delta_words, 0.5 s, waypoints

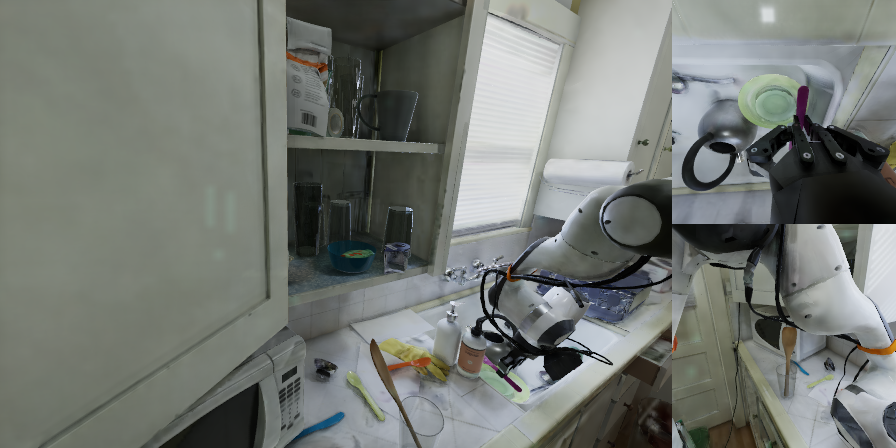R 549 646 699, -18 95 25, -88 -4 -48, 15. Camera 825, 1 27 96, 100 -5 0

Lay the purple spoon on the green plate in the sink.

R right 3 down 37 away 14 tipaway 1 close 15
